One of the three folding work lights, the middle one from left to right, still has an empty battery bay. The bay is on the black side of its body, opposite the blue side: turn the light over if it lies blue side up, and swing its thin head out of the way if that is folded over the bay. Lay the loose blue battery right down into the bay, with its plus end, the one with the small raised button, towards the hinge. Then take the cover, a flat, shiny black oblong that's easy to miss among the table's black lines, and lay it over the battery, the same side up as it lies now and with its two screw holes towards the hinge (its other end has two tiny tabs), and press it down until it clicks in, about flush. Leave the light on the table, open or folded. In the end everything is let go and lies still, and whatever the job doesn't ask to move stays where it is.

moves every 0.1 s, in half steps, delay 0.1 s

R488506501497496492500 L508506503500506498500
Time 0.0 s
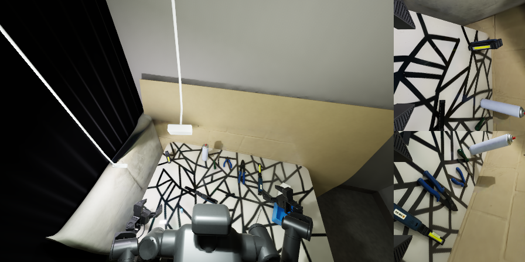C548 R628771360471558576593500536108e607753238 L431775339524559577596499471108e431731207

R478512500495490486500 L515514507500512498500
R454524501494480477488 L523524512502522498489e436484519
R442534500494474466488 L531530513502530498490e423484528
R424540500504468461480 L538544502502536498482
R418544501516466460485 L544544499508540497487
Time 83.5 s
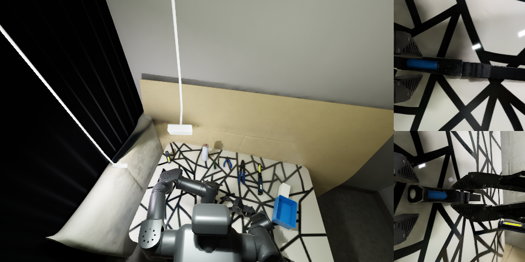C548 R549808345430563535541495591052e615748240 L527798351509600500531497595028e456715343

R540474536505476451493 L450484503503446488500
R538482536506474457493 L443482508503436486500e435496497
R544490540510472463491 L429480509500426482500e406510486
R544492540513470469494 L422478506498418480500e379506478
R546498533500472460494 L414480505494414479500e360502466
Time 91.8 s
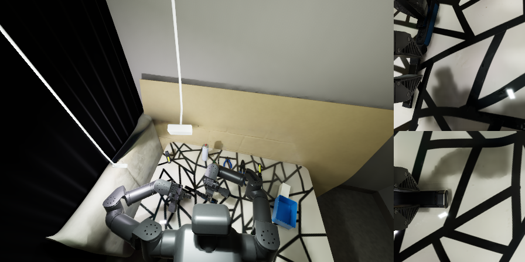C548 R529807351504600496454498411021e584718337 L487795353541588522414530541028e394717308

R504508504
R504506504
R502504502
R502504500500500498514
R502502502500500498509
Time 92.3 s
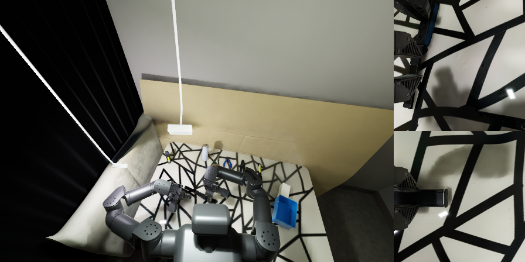C548 R529808351504600497454499411022e584716337 L487795353541588522414530541028e394717308

R502502500500500500506
R500500500
hold
hold
R498494500
R498488500
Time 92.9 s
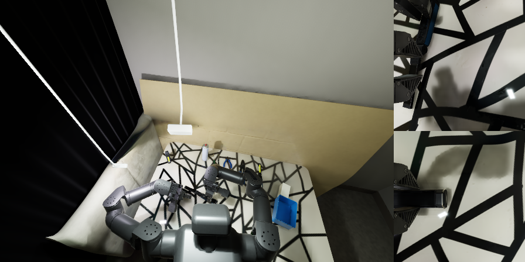C548 R529808351504600497454499411029e584715338 L487795353541588522414530541028e394717308

R500486502500500500494e499460512
R500486502500500500494e499452514
R507490509504498498489
R504496504502500498489
R502500500500500500489
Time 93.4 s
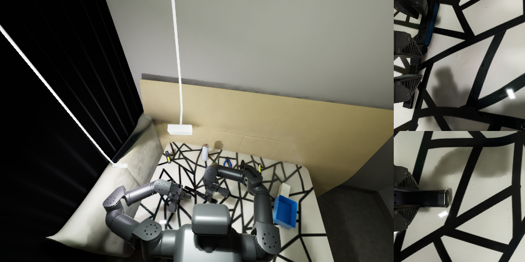C548 R529806351504600497454499411021e584709339 L487795353541588522414530541028e394717308

R500500502500500500490
R500500502500500500493
hold
hold
hold
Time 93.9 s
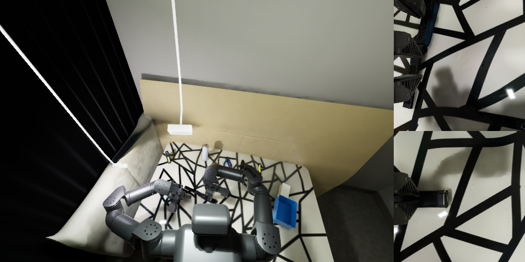C548 R529806352504600497454499411008e584709339 L487795353541588522414530541028e394717308

hold
R500504500
R502506498502500500500
R502508498
R502508498e495474507
R502508500e493468509
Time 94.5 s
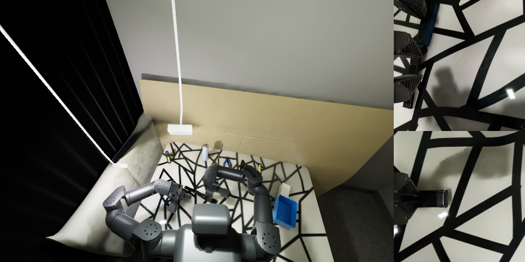C548 R529807350503600496453498412008e584709339 L487795353541588522414530541028e394717308

R507504507
R502504504
R500506500
R500506500e492484505
R500506500e492480505
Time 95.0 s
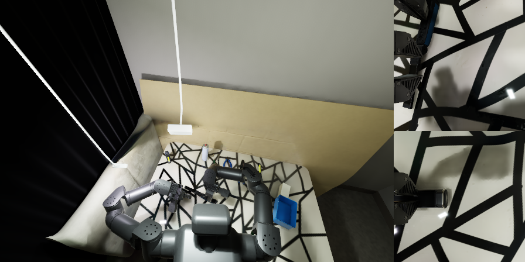C548 R529808351504600497454499411008e584706340 L487795353541588522414530541028e394717308

R502506502
R502508502
R500500500
hold
hold
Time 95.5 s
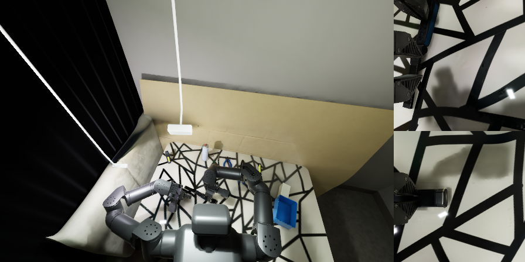C548 R529808351504600497454499411008e583703341 L487795353541588522414530541028e394717308

hold
hold
R500478500500500500505
R498456502500500500505
R497422508500500500529
R495402509500500500527
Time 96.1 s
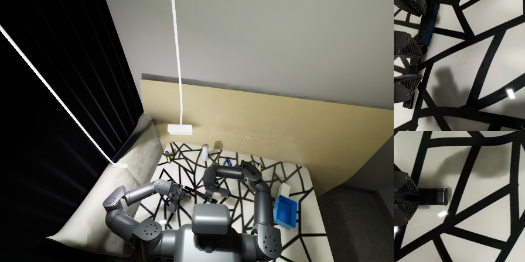C548 R529803350505600496454499411014e584700341 L487795353541588522414530541028e394717308

R495414513502500502532
R499436510502500502520
R503468506502500500512e500462498
R500488504e496476500
R502498502
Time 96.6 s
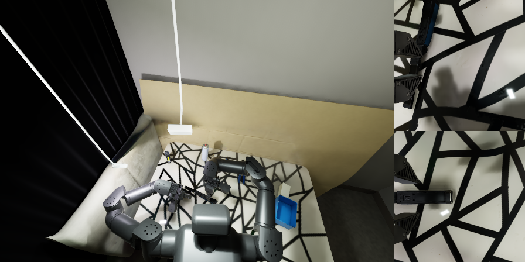C548 R528788352504600497454499411049e584688341 L487795353541588522414530541028e394717308

hold
hold
hold
hold
hold
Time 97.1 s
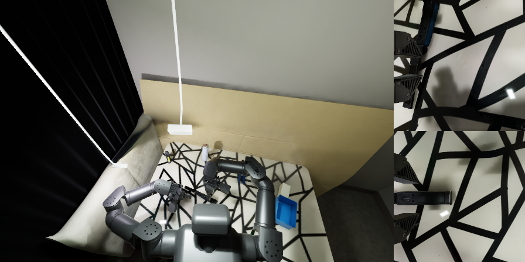C548 R528787352504600497454500411049e584687341 L487795353541588522414530541028e394717308

hold
hold
hold
hold
hold
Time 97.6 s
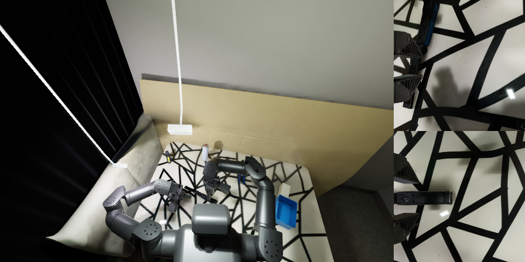C548 R528787352504600497454500411049e584687341 L487795353541588522414530541028e394717308

hold
hold
hold
hold
hold
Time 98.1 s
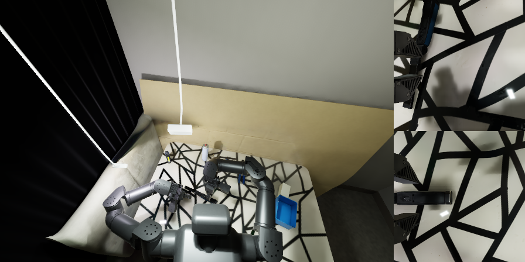C548 R528787352504600497454500411049e584687341 L487795353541588522414530541028e394717308

done
